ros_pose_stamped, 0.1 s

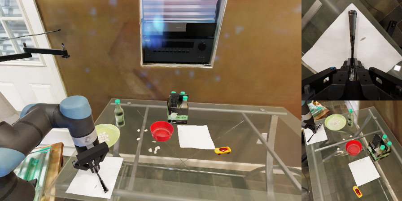R 279 11 39, 0 -1 -100, -96 -27 0, 6. Camera 342 -405 549, 33 80 -50, 92 -39 -1
pose: {position: {x: 0.2791, y: 0.0111, z: 0.0385}, orientation: {x: 0.796, y: -0.605, z: 0.003, w: 0.001}}
gripper: {position: 0.0061}

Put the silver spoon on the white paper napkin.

pose: {position: {x: 0.2783, y: 0.0117, z: 0.0293}, orientation: {x: 0.796, y: -0.605, z: 0.002, w: 0.001}}
gripper: {position: 0.0000}
